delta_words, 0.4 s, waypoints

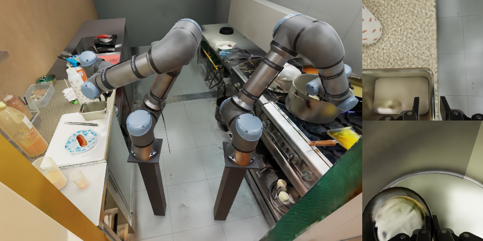R 882 726 932, 31 88 35, 34 24 -91, 6. L -474 642 875, -16 95 28, 98 11 19, 29. Camera 800, -1 69 73, 100 2 0

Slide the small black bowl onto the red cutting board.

R right 1 up 7 tipaway 0 close 6 L right 0 open 1
